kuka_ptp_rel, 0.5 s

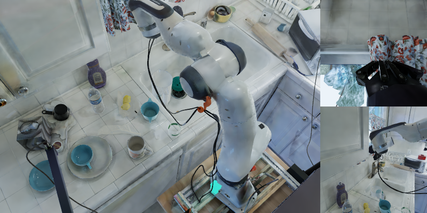R joints 11 24 -17 -92 88 175 -83, 829 -111 599, 89 -2 -46, 2 100 -1, 5. Camera -115 473 1461, 42 -33 -85, -61 -79 0

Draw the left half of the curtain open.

PTP_REL {A1 0.37, A2 -0.09, A3 -0.37, A4 -0.15, A5 0.33, A6 -0.05, A7 -0.24}
GRIP(0.0)
